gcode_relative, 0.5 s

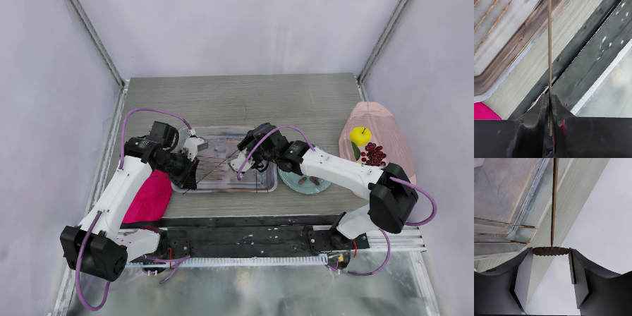R 326 -30 169, 57 49 -65, 48 44 76, 43. L 169 168 173, 5 -58 -81, -70 -60 38, 1. Camera -154 37 941, 47 -1 -88, -5 -100 -1

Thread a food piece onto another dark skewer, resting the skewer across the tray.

T1 G91 G1 X-7.2 Y6.1 Z-0.2 A-0.4 B-0.3 C-1.9 S41.9
T2 G91 G1 X-1.6 Y-0.7 Z-0.3 A0.0 B0.0 C0.0 S0.0
